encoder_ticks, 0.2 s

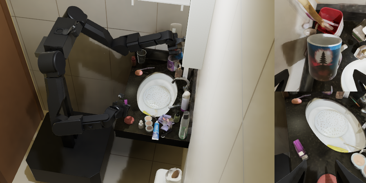R joints -15 34 15 -91 -36 57 32, 517 -153 112, 34 81 -48, 94 -34 9, 42. L joints 57 -4 3 53 -23 0 -87, 767 319 215, 32 41 -85, 20 -91 -36, 100. Torso joints 0. Base. Camera 812 -1453 1755, -11 65 -75, 98 17 0
1882,2435,2222,1015,1636,2696,2417,42,2692,2004,2079,2647,1790,2048,1058,100,0,0,0,2048

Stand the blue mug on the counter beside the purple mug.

1823,2441,2271,1067,1627,2780,2412,41,2692,2008,2083,2647,1789,2047,1059,99,0,0,0,2048
